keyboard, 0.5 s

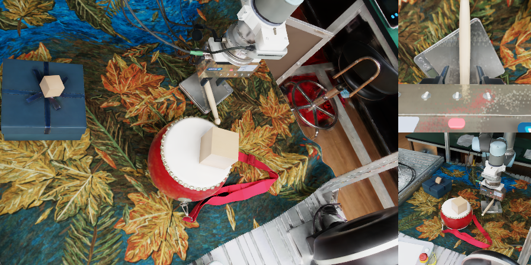R 340 717 524, 0 100 -1, -96 0 -27, 39. Camera 761, 36 83 43, 92 -40 0

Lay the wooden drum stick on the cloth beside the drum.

-
